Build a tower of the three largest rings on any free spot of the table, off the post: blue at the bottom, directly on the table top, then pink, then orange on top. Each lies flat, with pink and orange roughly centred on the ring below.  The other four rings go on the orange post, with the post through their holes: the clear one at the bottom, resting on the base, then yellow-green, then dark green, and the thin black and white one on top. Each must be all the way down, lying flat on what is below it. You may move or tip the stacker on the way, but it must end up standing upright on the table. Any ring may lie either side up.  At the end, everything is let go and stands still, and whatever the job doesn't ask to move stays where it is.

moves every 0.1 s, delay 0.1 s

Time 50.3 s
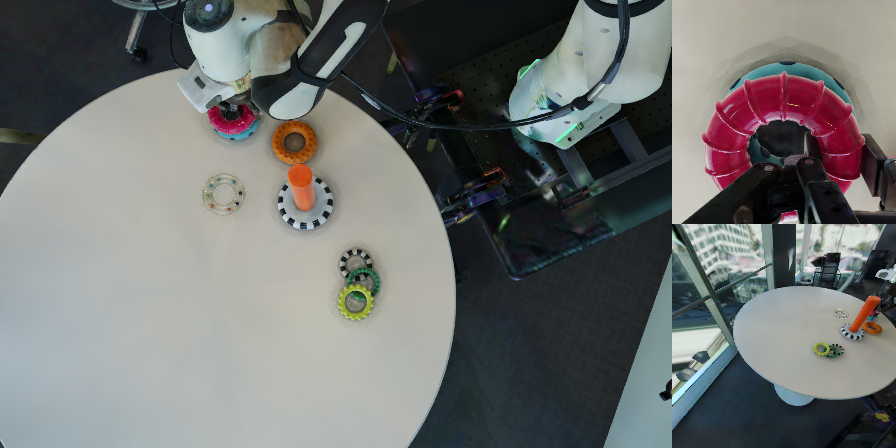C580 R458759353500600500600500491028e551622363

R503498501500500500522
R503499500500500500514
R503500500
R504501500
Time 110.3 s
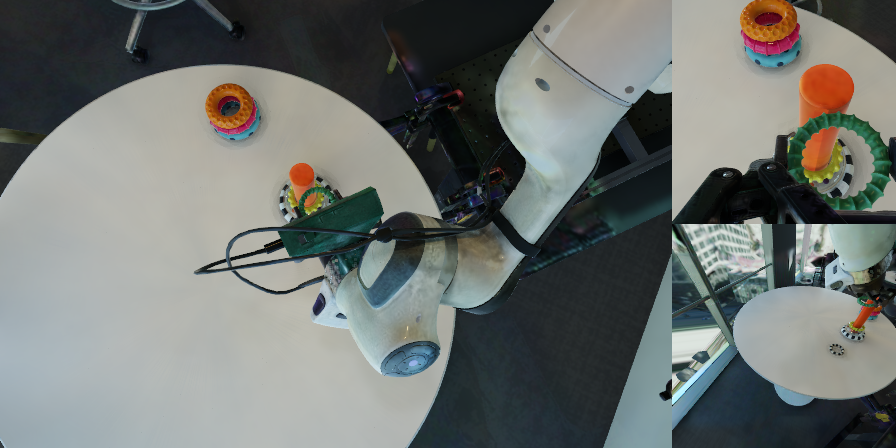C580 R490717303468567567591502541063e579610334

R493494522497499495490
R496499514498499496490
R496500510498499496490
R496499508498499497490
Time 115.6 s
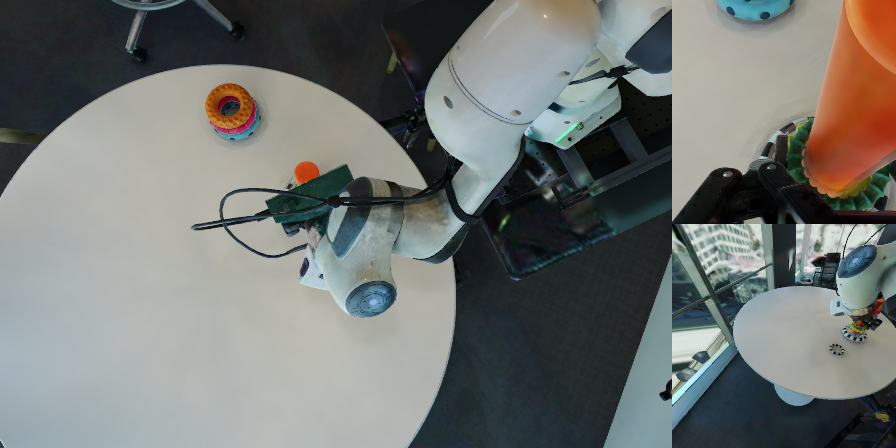C580 R487750314472572563591498542063e566617330

R492503500502500503490
R493503500
R495502499
R497500499
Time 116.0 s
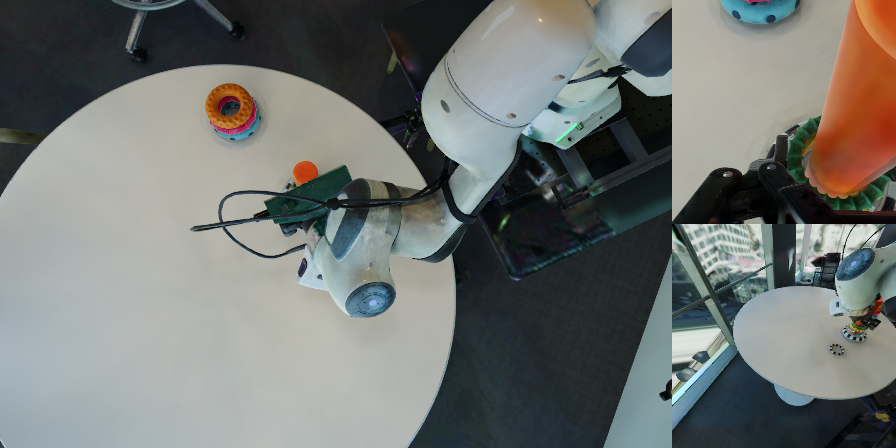C580 R485751314471571564591499542063e566618330

hold
R500498500
R501497500
R502497501
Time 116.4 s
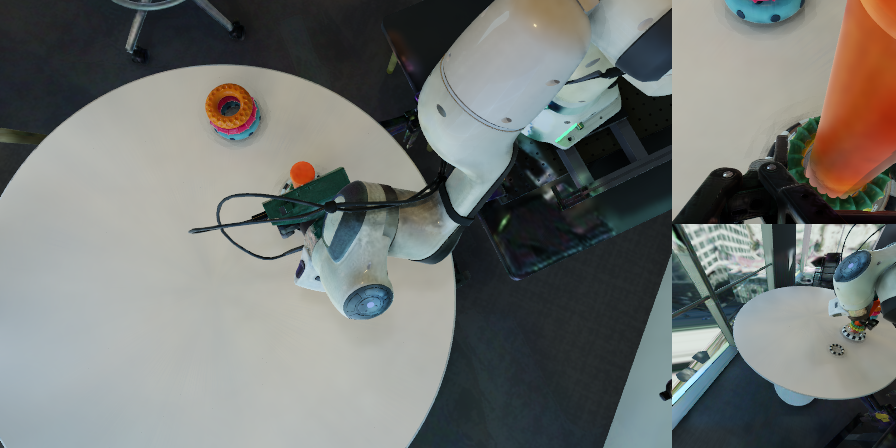C580 R485752313470571564591500542063e565619329

R502498501
R502498501
R501498501
R501499501
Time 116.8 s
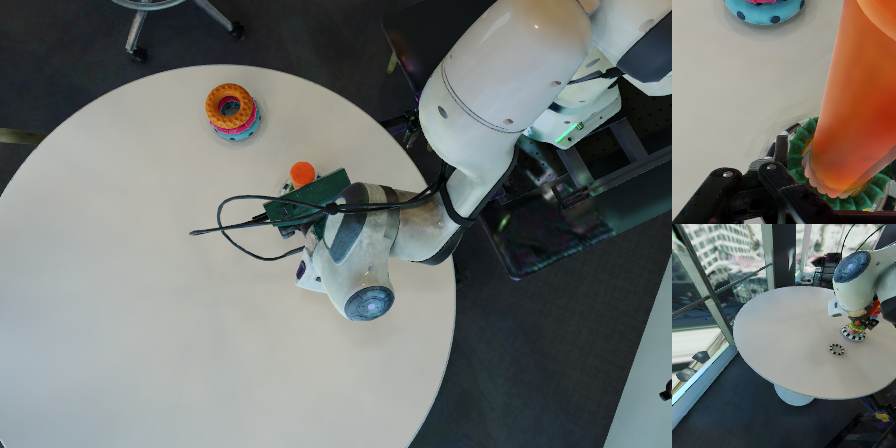C580 R485751313470571564591500542063e565619329

hold
hold
R501499501499500500518
R501499501499500500518
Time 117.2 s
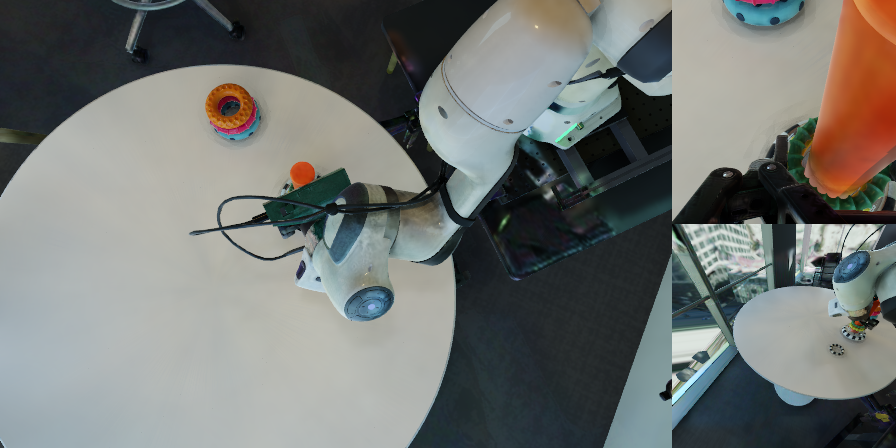C580 R485751314470570565591499542063e565619329

R501499501499500500518
R501499501499500500511
hold
hold
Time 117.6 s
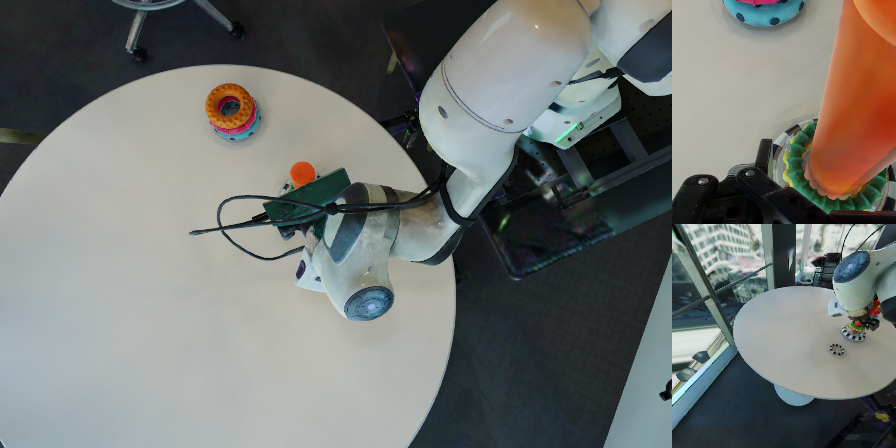C580 R485751314470570565591500542081e565619329

hold
hold
R502501501
R502502501
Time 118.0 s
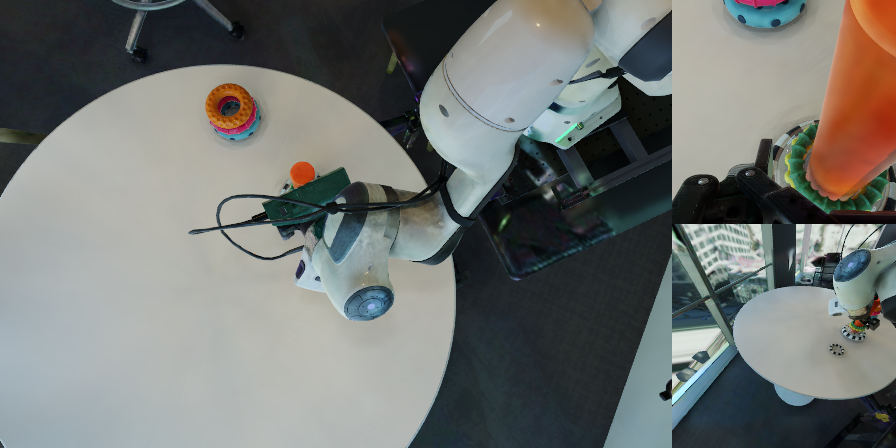C580 R485751314470570564591500542081e565618329

R501502500
hold
R503494493
R506487487
R511475476
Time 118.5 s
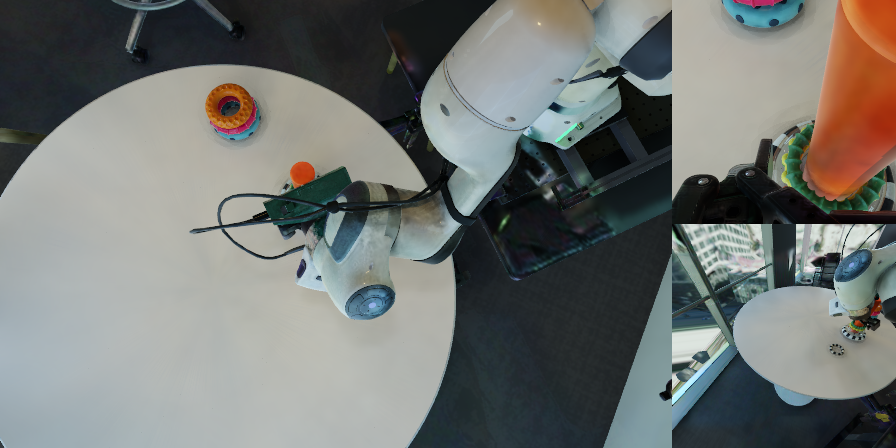C580 R485750313470571564591500542081e567618330

R517466467
R524471461
R527481457503500499500
R525492462504500498500
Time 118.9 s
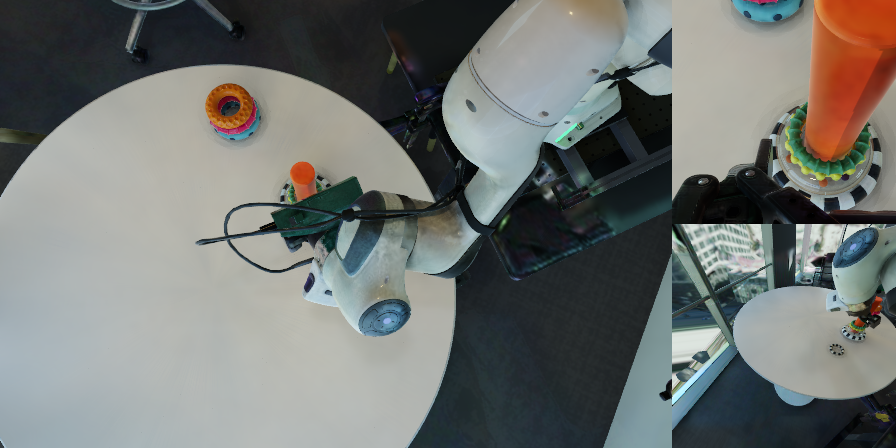C580 R490742304469572562591503542081e570616330

R524507465504501498500
R523519467504502499500
R522528468504502499500
R522533467504502499500
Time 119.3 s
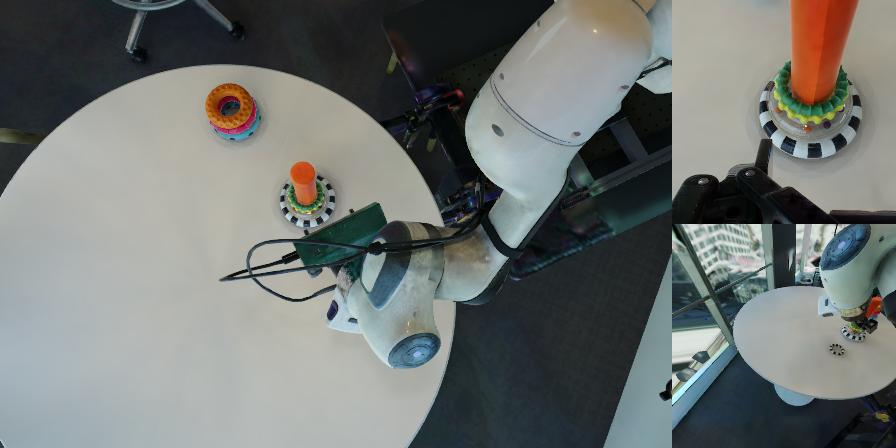C580 R498744295468571562590502544081e572617326

R523534465504502499500
R521531466504503499500
R516523473504503499500
R513520476504503500500
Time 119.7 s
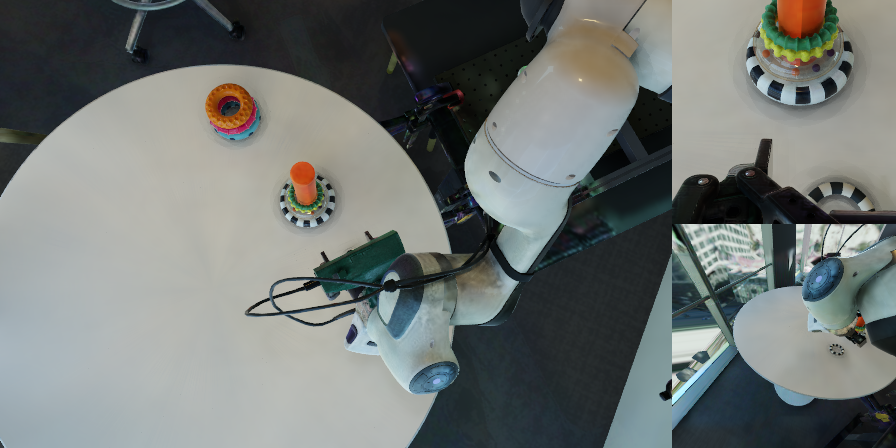C580 R504753287468571563590501544081e570621320

R511517479504503500500
R511516481503502500500
R511515482503502499500
R510513484503502499500
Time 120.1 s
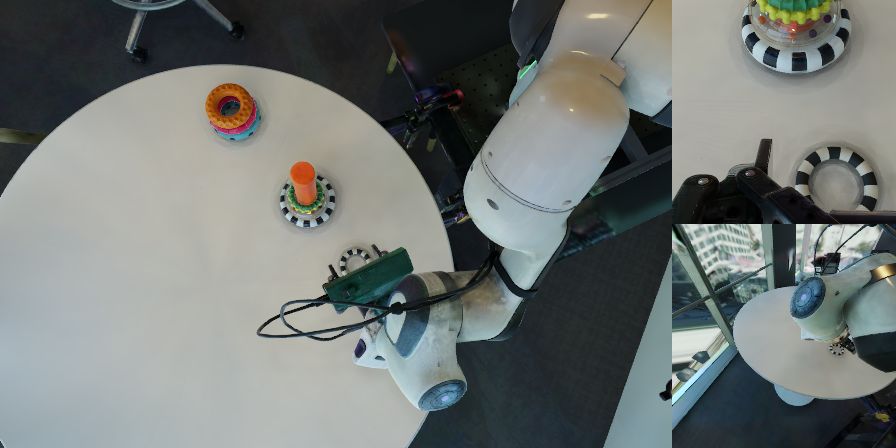C580 R507757283468570563590502544081e568625316

R509511486503503499500
R508510487503503499500
R508510488504502499500
R508510488504502499500
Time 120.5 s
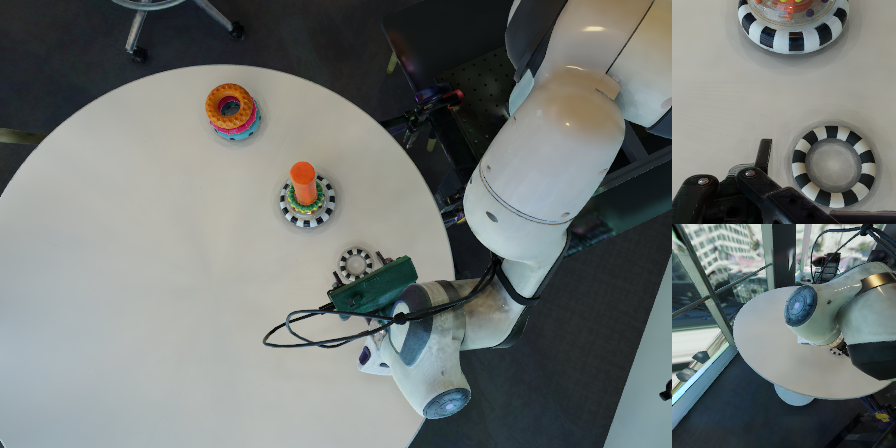C580 R509759280468570564590501544081e568626314

R508510488503502500500
R507508490503502500500
R506506492503502499500
R504504494503502499500
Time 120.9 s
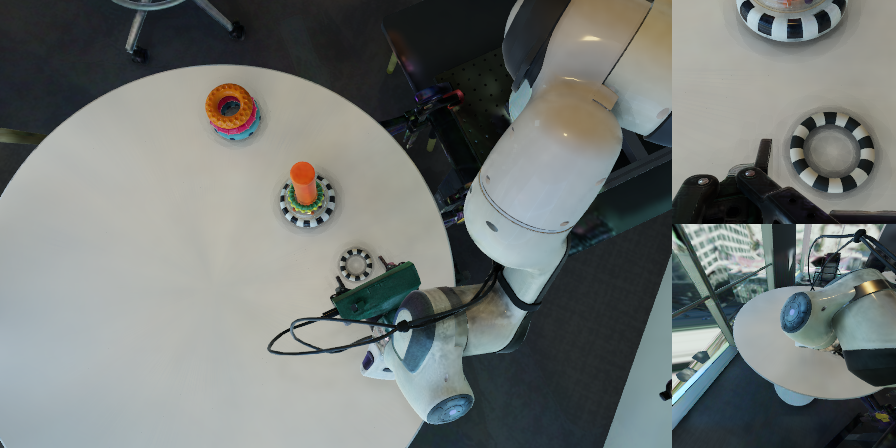C580 R510760279468570564590502544081e568628312

R504503494503502499500
R504503495503502499500
R504503495503502499500
R503504495503502499500
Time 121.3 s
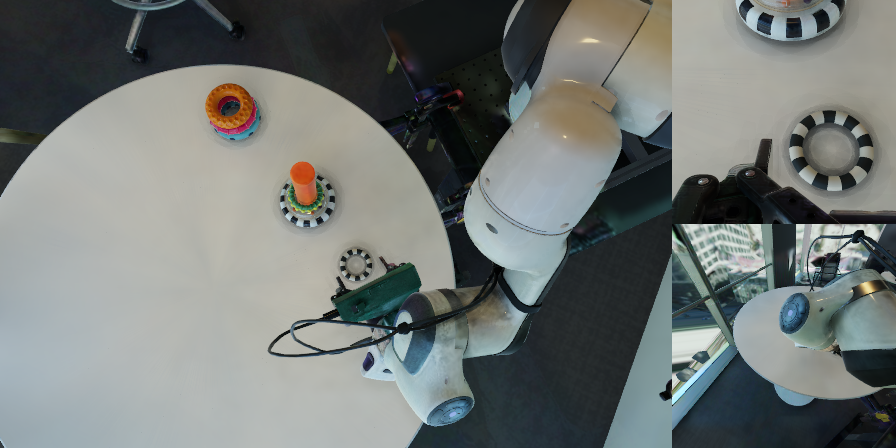C580 R510760278468569565590501543081e567629312

R502504496
R501503497
hold
hold
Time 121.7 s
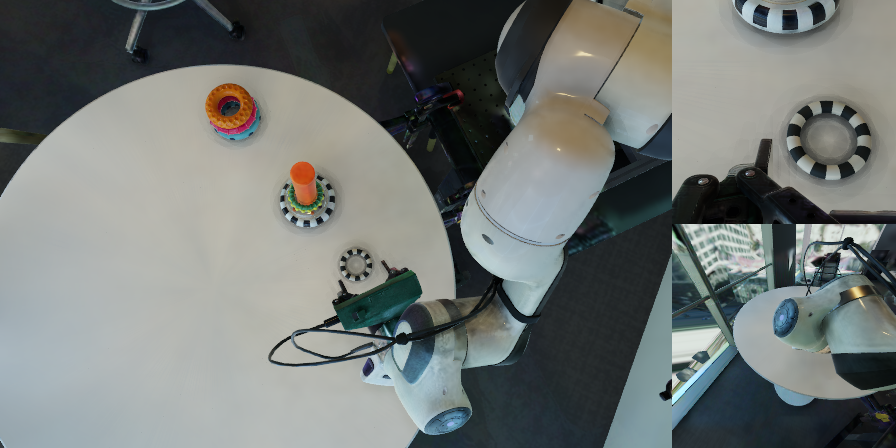C580 R511762277470568567591499542081e567631310

R499498501
R500498501
R500498501
R500498502
R500498502
R500498502
R500498502
R500498502
R498502506
R496506509
R495509512
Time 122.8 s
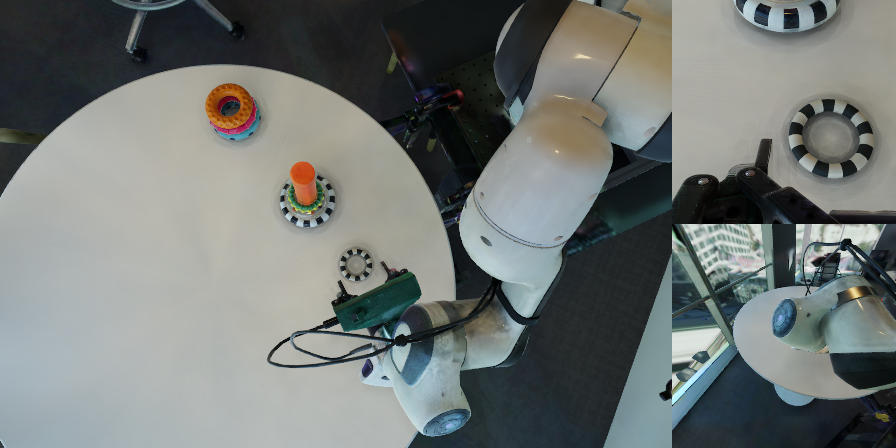C580 R511762277470568567591499541081e566631310

R495510512
R495511510
R494512508
R493513507498498501500
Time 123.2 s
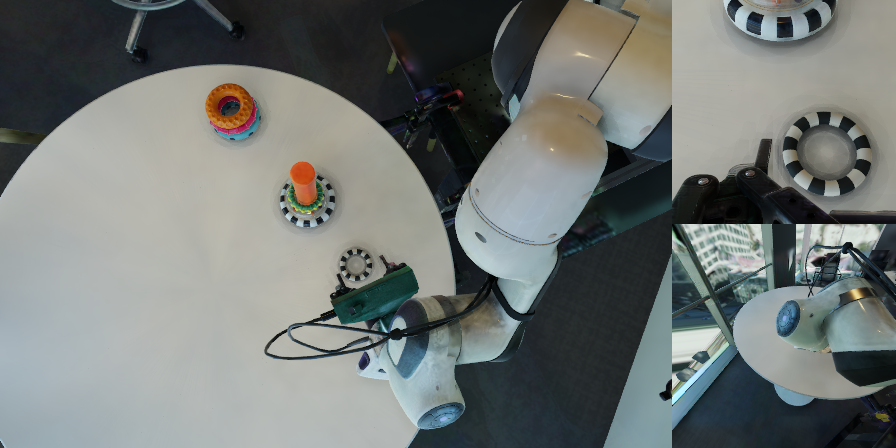C580 R510763281471567568592498540081e566631310

R493514506498498501500
R492514506498498501500
R493513504498498501500
R493512502498498501500
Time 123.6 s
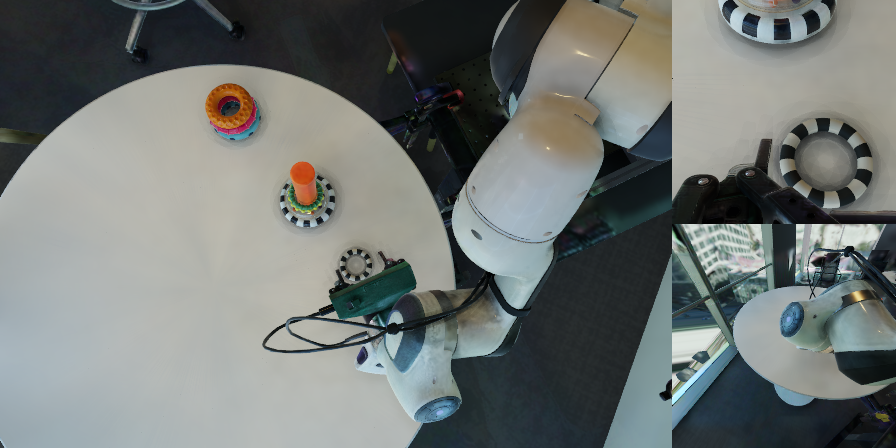C580 R510764283472567568592498540081e565631311

R494510501498497501500
R494510500498497501500
R494509500498497501500
R495509500498498501500
